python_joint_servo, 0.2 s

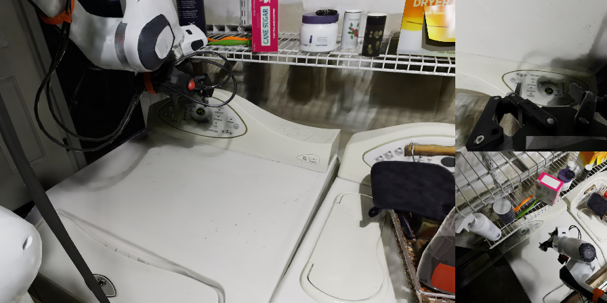R joints 10 2 0 -134 0 163 0, 608 118 194, 43 9 -90, -20 98 0, 87. Camera -28 -378 520, 73 45 -52, 49 -87 -6
arm.servo_j([0.178, 0.032, 0.009, -2.332, -0.006, 2.846, -0.002])
arm.gripper.move(0.087)

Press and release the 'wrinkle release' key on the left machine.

arm.servo_j([0.213, 0.312, -0.040, -2.131, -0.001, 3.021, 0.018])
arm.gripper.move(0.088)
